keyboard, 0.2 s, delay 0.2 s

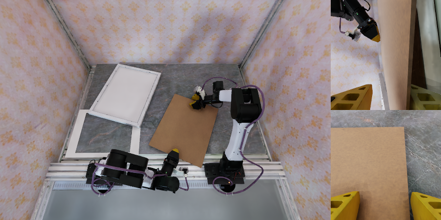R 176 836 536, -82 53 23, 35 14 93, 50. L 55 813 199, 43 19 88, -12 98 -15, 32. Camera 852, 0 87 49, 100 0 0

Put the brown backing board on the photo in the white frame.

L> r1
